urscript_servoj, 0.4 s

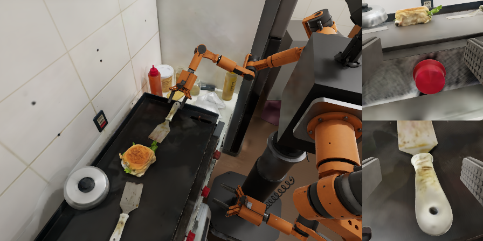R joints 139 -80 -102 -65 63 89 -56, 563 -83 258, 19 74 -64, 96 -29 -5, 71. L joints -23 -84 123 -118 -16 -40 48, 231 270 206, 99 -16 -4, -16 -98 -15, 72. Camera 253 632 1072, 23 -60 -77, -94 -35 0
servoj([2.4325, -1.3902, -1.7863, -1.1263, 1.1022, 1.5546, -0.9771]) # right
rq_move(5) # right
servoj([-0.4051, -1.4647, 2.1439, -2.0544, -0.2816, -0.6968, 0.8448]) # left
rq_move(4) # left

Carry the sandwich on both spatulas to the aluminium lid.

servoj([2.5242, -1.3742, -1.9192, -0.9560, 1.2681, 1.5082, -1.1679]) # right
rq_move(0) # right
rq_move(1) # left
